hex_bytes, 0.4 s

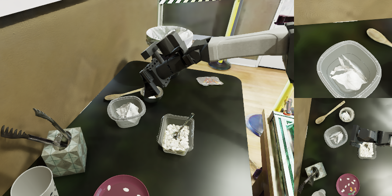R 15 422 595, -69 65 31, 41 0 91, 74. Camera 641, 0 61 79, 100 0 0

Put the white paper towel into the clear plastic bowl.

8097F47FF800800800000
